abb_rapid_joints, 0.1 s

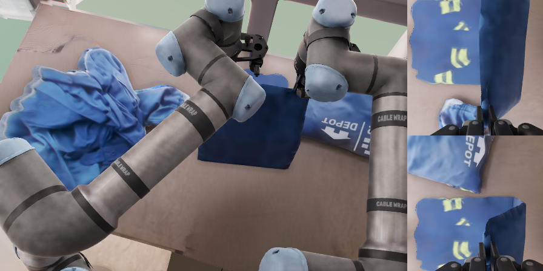R joints 95 -71 67 -86 -90 84, 617 -110 324, 0 0 -100, -98 -19 0, 9. L joints 58 -74 72 -87 -90 47, 584 91 323, 0 0 -100, -98 -19 0, 9. Camera 82 0 1247, 35 9 -93, 26 -97 0
T_ROB_R: MoveAbsJ [95.1,-70.6,66.8,-86.4,-89.9,84.0], vmax, fine, tool0;
T_ROB_R: g_MoveTo 9.0;
T_ROB_L: MoveAbsJ [57.9,-74.5,71.9,-87.3,-90.0,46.8], vmax, fine, tool0;
T_ROB_L: g_MoveTo 9.1;

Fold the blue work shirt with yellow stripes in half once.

T_ROB_R: MoveAbsJ [95.7,-55.8,53.4,-87.7,-90.0,84.7], vmax, fine, tool0;
T_ROB_R: g_MoveTo 0.0;
T_ROB_L: MoveAbsJ [63.4,-61.9,62.5,-90.6,-90.0,52.4], vmax, fine, tool0;
T_ROB_L: g_MoveTo 0.0;
